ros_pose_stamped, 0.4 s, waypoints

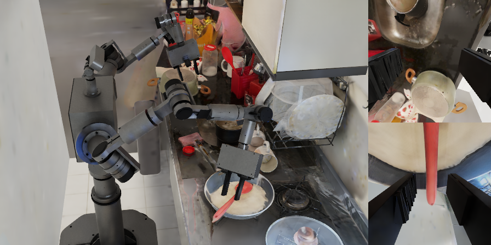R 417 -506 156, -32 -48 -82, 75 -65 9, 40. L 383 260 223, 24 -2 -97, -95 -20 -23, 72. Camera 110 -1553 1196, 11 82 -56, 99 -14 0
right_pose: {position: {x: 0.4174, y: -0.5057, z: 0.1565}, orientation: {x: 0.872, y: 0.384, z: -0.255, w: 0.165}}
right_gripper: {position: 0.0398}
left_pose: {position: {x: 0.3826, y: 0.2601, z: 0.2230}, orientation: {x: -0.769, y: 0.628, z: -0.100, w: 0.067}}
left_gripper: {position: 0.0720}

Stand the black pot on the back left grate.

right_pose: {position: {x: 0.3985, y: -0.4082, z: 0.2439}, orientation: {x: 0.940, y: 0.299, z: -0.120, w: 0.109}}
right_gripper: {position: 0.0396}
left_pose: {position: {x: 0.3826, y: 0.2601, z: 0.2230}, orientation: {x: -0.768, y: 0.629, z: -0.100, w: 0.066}}
left_gripper: {position: 0.0719}
